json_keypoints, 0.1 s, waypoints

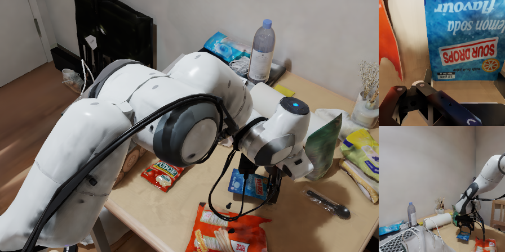R 645 -97 23, -1 1 -100, 90 43 0, 80. Camera -8 -330 971, 54 44 -72, 64 -77 0
{"arm": {"points": [646.2, -98.5, 142.5, 600.3, -118.7, 22.7, 690.2, -75.8, 22.4]}}

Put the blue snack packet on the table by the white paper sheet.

{"arm": {"points": [652.9, -97.3, 133.9, 626.5, -111.6, 14.0, 680.6, -86.7, 13.9]}}
